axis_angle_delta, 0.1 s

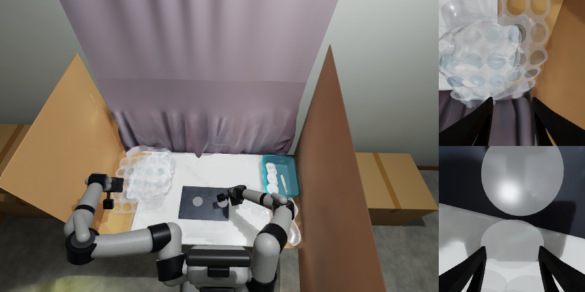R 421 -106 15, -1 1 -100, 97 24 0, 54. L 376 497 308, 34 8 -94, -2 100 8, 40. Camera -103 13 1387, 56 -2 -83, 0 -100 2

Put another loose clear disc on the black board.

right position: 0.0 -0.2 2.5; rotation: -0.89 -0.30 0.35 0.8; gripper: 4.3
left position: 0.0 0.0 0.0
